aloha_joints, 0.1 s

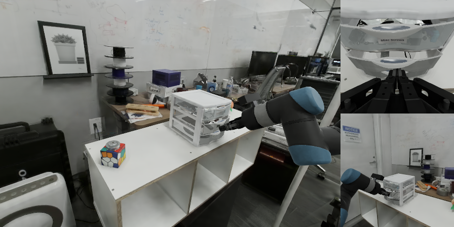R joints -208 -61 135 -210 -70 -17, 592 -72 84, 77 -3 -64, -4 -100 0, 1. Camera 288 477 375, 70 -60 -39, -63 -77 7
[-3.636, -1.073, 2.350, -3.672, -1.227, -0.297, 0.01]

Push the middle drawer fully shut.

[-3.617, -1.055, 2.311, -3.653, -1.239, -0.283, 0.01]
